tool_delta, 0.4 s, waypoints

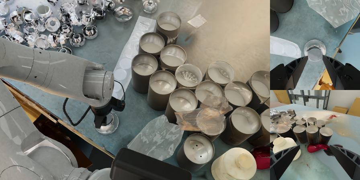R 487 743 89, 0 58 81, 100 -1 1, 89. L -112 915 336, 0 100 0, -12 0 -99, 53. Camera 989, 0 90 44, 100 0 0

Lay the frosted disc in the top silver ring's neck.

L500499508500500500495
